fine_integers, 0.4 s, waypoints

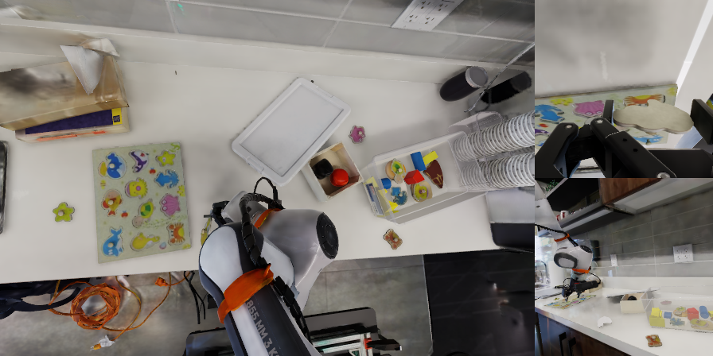R 425 245 66, 1 57 -82, -100 4 2, 70. Camera 454 200 700, 16 -17 -97, -4 -99 17
42467,24529,6630,-18332,19149,5929,7046

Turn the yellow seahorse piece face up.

42605,25113,2595,-17551,18668,6438,3029
